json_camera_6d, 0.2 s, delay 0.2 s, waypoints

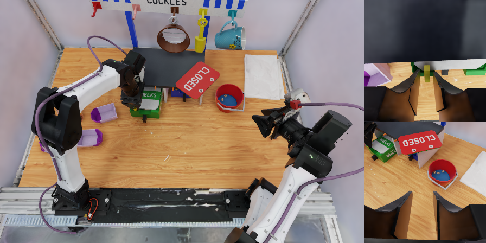R 241 -23 683, -53 -64 55, 84 -47 26, 33. L -195 -65 912, 1 22 98, 99 12 -4, 23. Camera 855, 2 -46 -89
{"right": {"position": [0.241, -0.023, 0.683], "rotation": [-0.097, -0.603, -0.792, 0.843, -0.473, 0.257], "gripper": 0.033}, "left": {"position": [-0.195, -0.065, 0.912], "rotation": [0.130, -0.967, 0.218, 0.991, 0.125, -0.037], "gripper": 0.023}}

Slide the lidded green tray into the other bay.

{"right": {"position": [0.240, -0.023, 0.683], "rotation": [-0.095, -0.602, -0.793, 0.836, -0.481, 0.264], "gripper": 0.034}, "left": {"position": [-0.192, -0.079, 0.879], "rotation": [0.127, -0.970, 0.208, 0.992, 0.121, -0.044], "gripper": 0.024}}
